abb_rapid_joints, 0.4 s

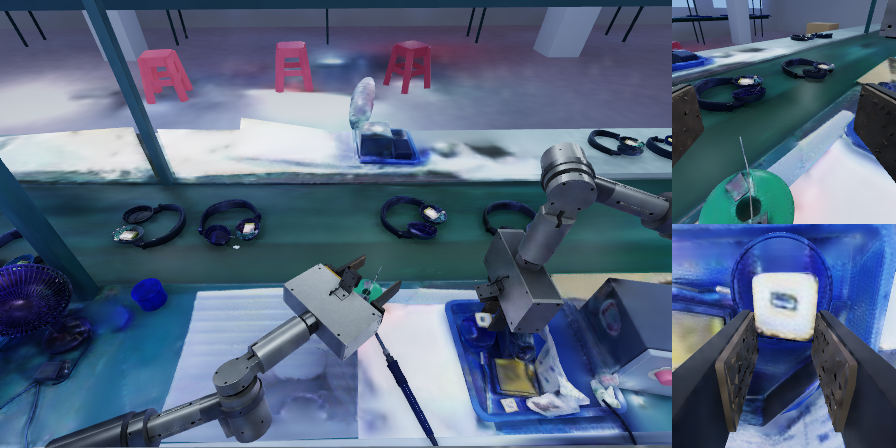R joints 145 -49 -127 -111 82 101 -19, 407 -297 80, 0 0 -100, 100 -4 0, 27. L joints 77 105 -35 -99 51 29 -62, 458 -76 144, 68 -72 -15, -73 -69 1, 78. Torso joints 142. Base. Camera 81 0 623, 74 0 -68, 0 -100 0
T_ROB_R: MoveAbsJ [144.6,-49.5,-127.4,-111.0,82.0,100.6,-18.9], vmax, fine, tool0;
T_ROB_R: g_MoveTo 27.4;
T_ROB_L: MoveAbsJ [76.8,105.4,-35.4,-98.6,50.5,28.9,-62.1], vmax, fine, tool0;
T_ROB_L: g_MoveTo 78.0;
Set_torso [142.0];
Set_base [0.0,0.0,0.0];

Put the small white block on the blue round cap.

T_ROB_R: MoveAbsJ [144.9,-52.2,-125.9,-108.6,80.0,102.2,-23.9], vmax, fine, tool0;
T_ROB_R: g_MoveTo 25.6;
